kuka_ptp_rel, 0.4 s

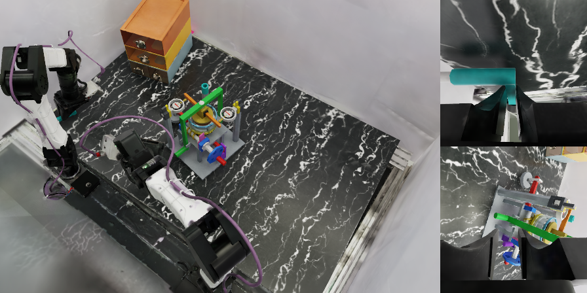R joints 77 83 62 -21 18 -49, 170 57 187, 47 60 -65, 69 21 70, 30. L joints 40 98 53 -53 -8 52, 138 490 27, -19 3 -98, -23 -97 2, 12. Camera -167 -423 1105, 42 31 -85, 60 -80 1

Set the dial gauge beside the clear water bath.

R: GRIP(30.3)
L: PTP_REL {A1 0.03, A2 0.27, A3 -0.05, A4 0.20, A5 0.00, A6 0.02}
L: GRIP(0.0)
